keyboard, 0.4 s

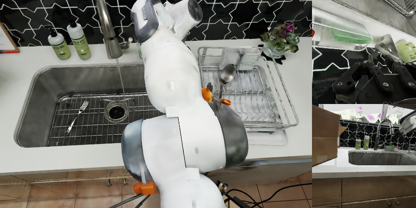R -65 605 702, -54 71 45, -79 -25 -56, 36. Camera 741, 1 86 52, 100 -1 0

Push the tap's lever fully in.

> a11 s4 x1
